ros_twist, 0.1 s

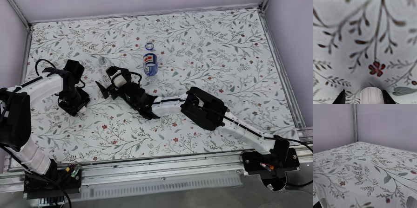R 396 192 51, 76 65 -3, 65 -76 0, 98. L 272 311 13, -1 1 -100, 73 -68 -2, 48. Camera -166 30 949, 42 -3 -91, -9 -100 -1

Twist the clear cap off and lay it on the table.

right_twist: {linear: {x: -0.077, y: -0.064, z: -0.003}, angular: {x: -0.05, y: -0.01, z: 0.00}}
right_gripper: {position: 0.098}
left_twist: {linear: {x: -0.004, y: 0.002, z: 0.092}, angular: {x: 0.00, y: 0.00, z: 0.00}}
left_gripper: {position: 0.049}
